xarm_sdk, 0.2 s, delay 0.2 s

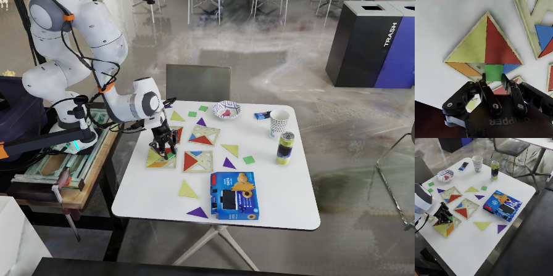R 412 -63 26, 26 -21 -94, 64 77 0, 41. Camera 650 -979 920, -6 76 -65, 100 8 0
arm.set_servo_cartesian([411.6, -63.2, 25.9, 179.7, 19.6, 140.0])
arm.set_gripper_position(394)

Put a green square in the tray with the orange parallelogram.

arm.set_servo_cartesian([409.6, -59.9, 24.9, 179.9, 19.6, 139.9])
arm.set_gripper_position(373)
